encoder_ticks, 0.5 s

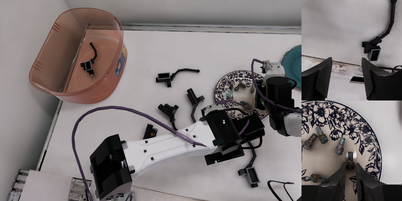R joints 12 102 39 24 7 7, 401 -236 33, 77 3 -63, 5 -100 1, 15. L joints -69 117 100 -67 -8 -83, 158 -80 121, 19 -3 -98, 27 -96 8, 51. Camera 2 3 876, 40 18 -90, 7 -98 -16
2187,3205,2490,2319,2130,2124,15,1262,3378,3188,1289,1952,1105,51

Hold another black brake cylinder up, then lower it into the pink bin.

2148,2999,2477,2175,2100,2014,0,1262,3378,3188,1289,1952,1105,52
